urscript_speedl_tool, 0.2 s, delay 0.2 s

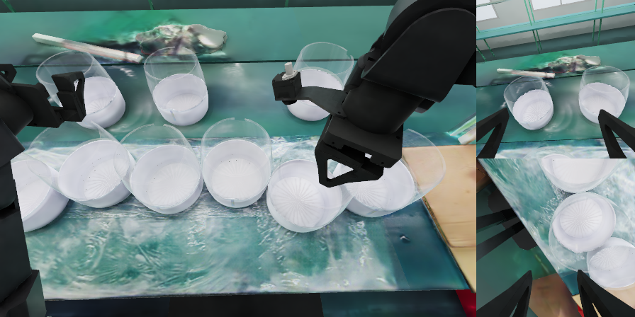R 126 254 134, -8 99 -14, 48 17 86, 49. L -313 226 288, -6 22 97, 99 16 2, 99. Base. Camera 524, 0 87 50, 100 1 0

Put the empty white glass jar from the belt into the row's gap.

halt
